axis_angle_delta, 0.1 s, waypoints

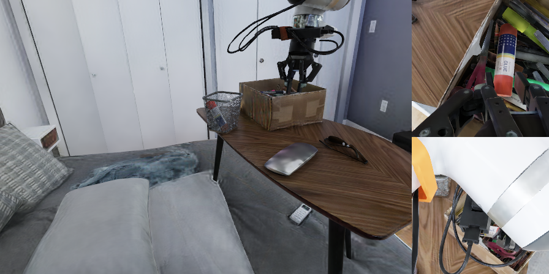R 702 -25 102, -15 22 -96, 86 50 -2, 32. Camera 32 484 313, 87 -27 -41, -31 -95 -5

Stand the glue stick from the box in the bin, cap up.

position: 0.7 0.1 -1.0; rotation: 0.24 -0.87 -0.43 1.4; gripper: 3.2
